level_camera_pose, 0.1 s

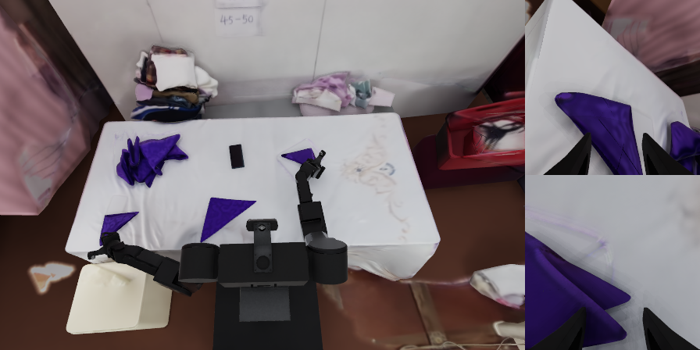R 269 1304 731, 42 76 50, 77 -1 -64, 47. L -761 1268 346, -75 41 52, 2 -77 64, 42. Camera 1343, -2 88 47, 100 2 0
R567826433542576550577499436047 L310817337425541552502423564042

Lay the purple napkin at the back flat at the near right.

R567826433542576550577499436049 L312811337424540551505425566050
